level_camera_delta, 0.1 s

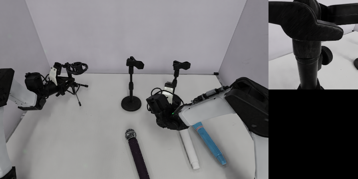R 144 570 582, 17 37 92, -98 -8 21, 80. L -321 542 710, 61 12 78, 79 -6 -61, 14. Camera 680, 0 65 76, 100 -1 0

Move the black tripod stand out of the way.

R466491506507508494497 L471489534508491501486
